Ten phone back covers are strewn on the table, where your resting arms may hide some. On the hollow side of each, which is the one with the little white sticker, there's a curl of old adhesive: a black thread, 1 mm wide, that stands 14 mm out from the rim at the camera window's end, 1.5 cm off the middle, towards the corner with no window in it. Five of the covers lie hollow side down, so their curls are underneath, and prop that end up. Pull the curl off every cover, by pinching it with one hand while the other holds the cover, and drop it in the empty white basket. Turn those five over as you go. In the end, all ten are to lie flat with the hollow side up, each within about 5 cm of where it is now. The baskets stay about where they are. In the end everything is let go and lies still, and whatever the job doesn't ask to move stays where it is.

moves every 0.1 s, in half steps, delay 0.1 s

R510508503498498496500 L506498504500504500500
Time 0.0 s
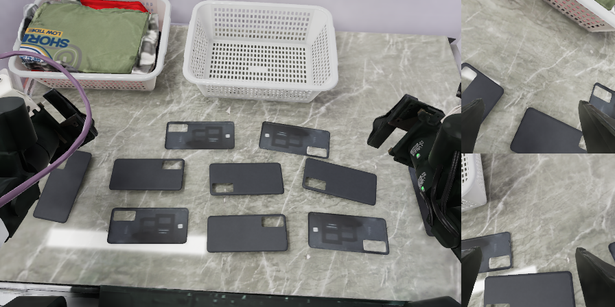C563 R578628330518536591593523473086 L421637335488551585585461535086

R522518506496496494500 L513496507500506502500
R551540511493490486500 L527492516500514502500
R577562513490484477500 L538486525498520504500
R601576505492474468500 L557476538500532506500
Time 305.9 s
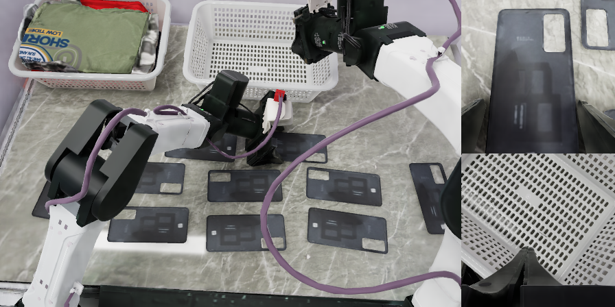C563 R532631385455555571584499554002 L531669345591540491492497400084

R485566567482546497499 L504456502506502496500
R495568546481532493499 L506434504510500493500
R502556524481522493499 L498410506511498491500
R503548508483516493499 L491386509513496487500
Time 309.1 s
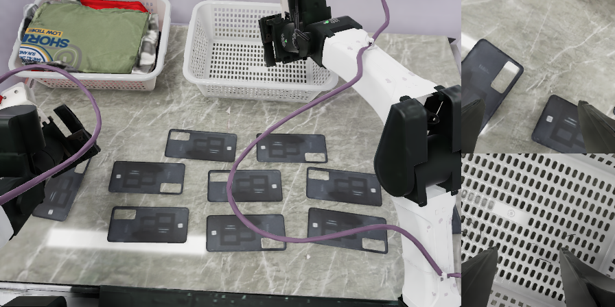C563 R529649396474567570594502533058 L420646330485562577587472540085

R500496502 L513428537533498486500
R498494502 L513428537533500486500
R498494502 L513432537531500488500
R498496502 L512440535527502490500
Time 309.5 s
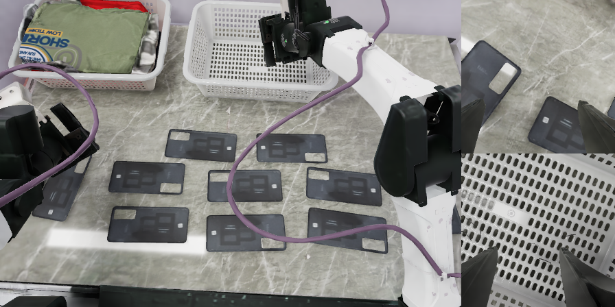C563 R529649396474567570594502533058 L420644331485559579586468540085

R500496502 L512454531522504493500
R500496502 L510462525516504495500
R500496502 L505470520512504499500
R500496502 L503480514506502502500
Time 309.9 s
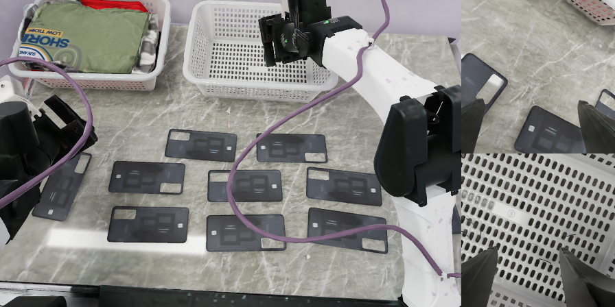C563 R529649396474567570594502533058 L421639334487553584585462537085

L500492506
hold
R498496500 L500508496
R498496500 L500510496
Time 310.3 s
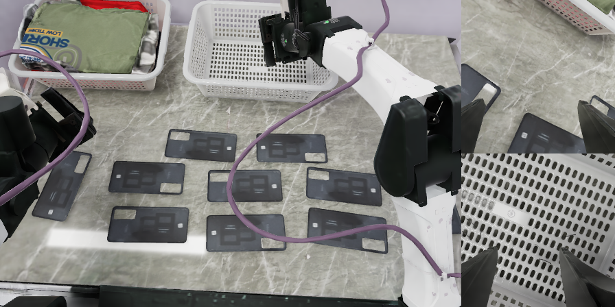C563 R529649396474567570594502533058 L421636336488550586585460536085

L498510496
L498510496
L500510496
L500508496
L500508496
L498508496
L500506496
L498506496
L498504496
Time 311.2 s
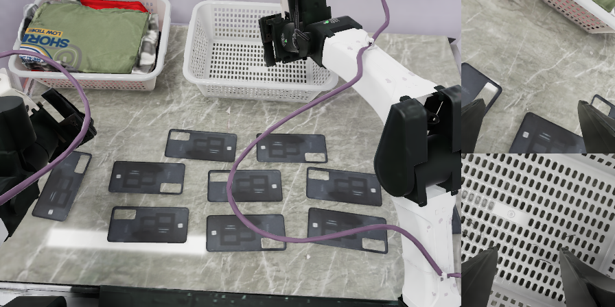C563 R529649397474567570594502533058 L421637336488551585585461536085

hold
hold
hold
hold
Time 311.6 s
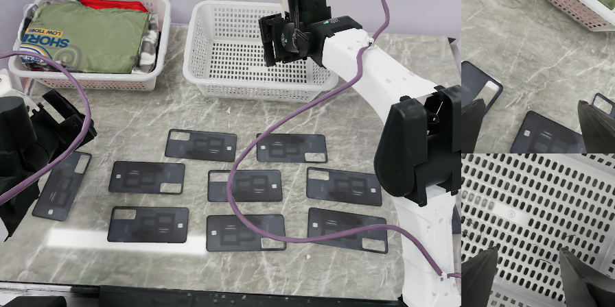C563 R529649397474567570594502533058 L421637335488552585585461536085

R502486498504500500500
R502474496506500502500
R507444487514502505500
R510418475519502507500
R529388458525506508528
R543366451531512512528
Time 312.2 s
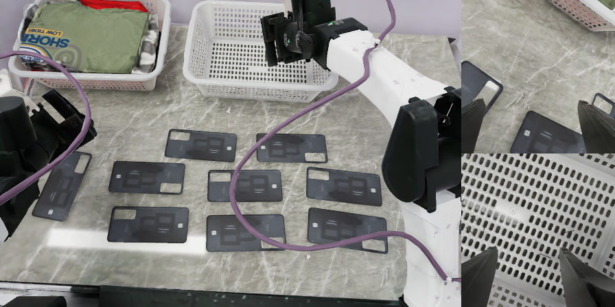C563 R529644394473564572594502533062 L421637335488552585585461536085

R567374431527522512520
R589392420523530514500
R612424406517540513500
R621450394511546513500
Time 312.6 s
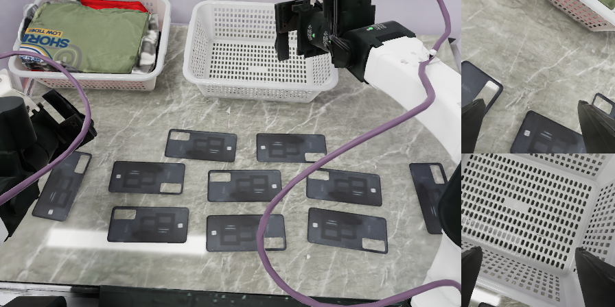C563 R537624382475552582596504527086 L421637335488552585585461536085

R622476383509548513500
R618488380509548515500
R614506374509550515500
R612520372509550517500
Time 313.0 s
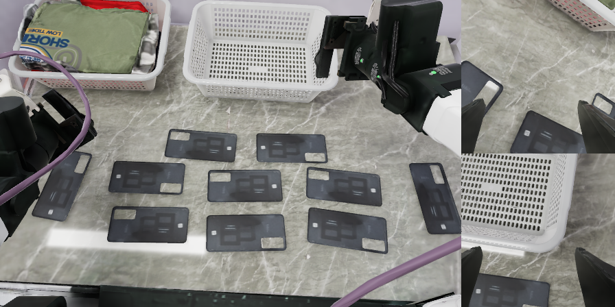C563 R554617362488545588599510508086 L421637335488552585585461536085

R604538373511550517500
R602554375511550517500
R587560394509546515500
R574562411507540514500
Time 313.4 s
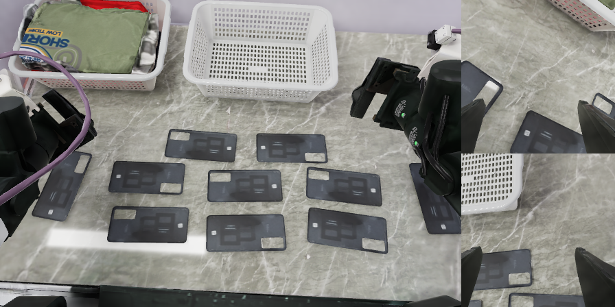C563 R569620340504539592598518488086 L421637335488552585585461536085

R552550444505530510500
R538544465500524506500
R525534486496516502500
R520530495494512500500
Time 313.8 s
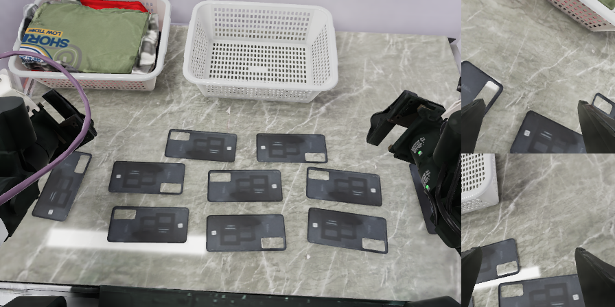C563 R575624331513534593594524478086 L421637335488552585585461536085

R516530497494510498500
R516532497494510498500
R514532497494508498500
R514532495492508499500
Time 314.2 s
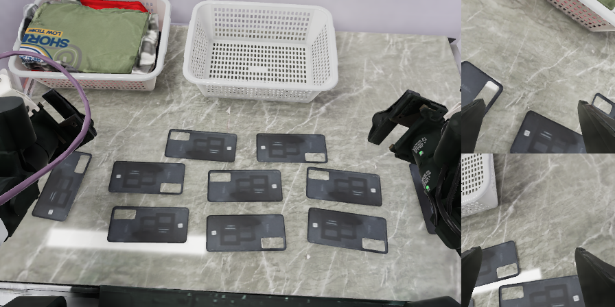C563 R576624331514534593594525477086 L421637335488552585585461536085

R512528497492506499500
R508518499494506498500
R504516500
R502510498
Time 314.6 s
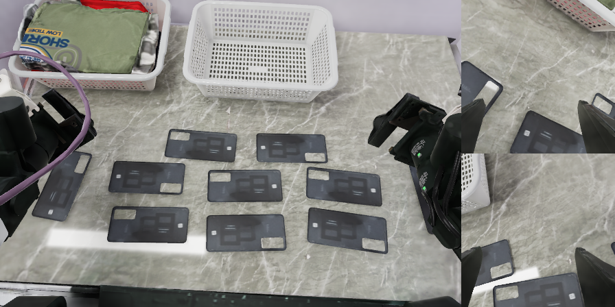C563 R578627330517536592593524473086 L421637335488552585585461536085

R500504498
hold
hold
hold
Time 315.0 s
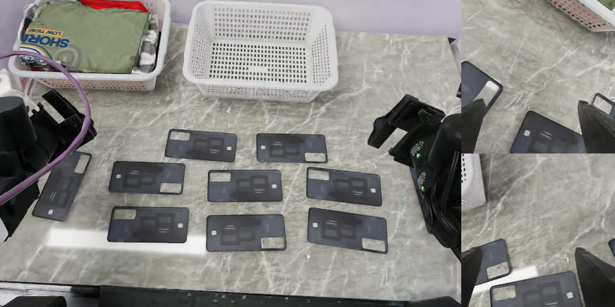C563 R578628330518537591593524472086 L421637335488552585585461536085

hold
hold
hold
hold
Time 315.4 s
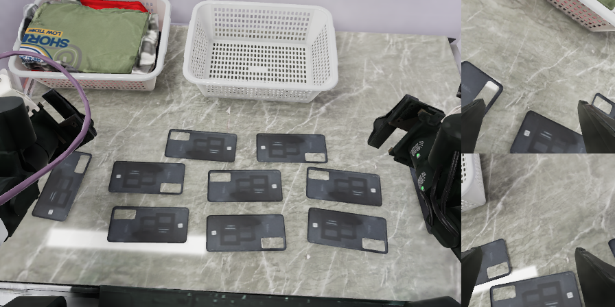C563 R578628330518537591593524472086 L421637335488552585585461536085

hold
hold
hold
hold
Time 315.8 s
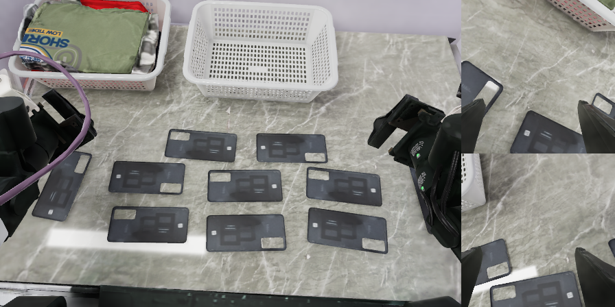C563 R578628330518537591593524472086 L421637335488552585585461536085

hold
hold
hold
hold
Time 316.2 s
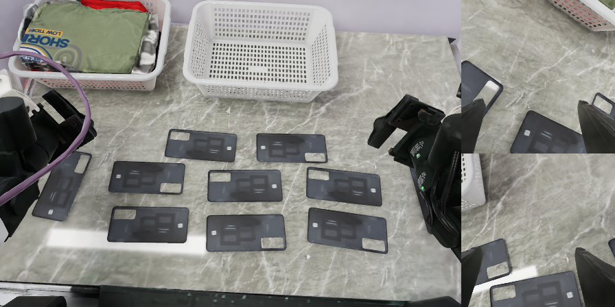C563 R578628330518537591593524472086 L421638335488552585585461536085

done
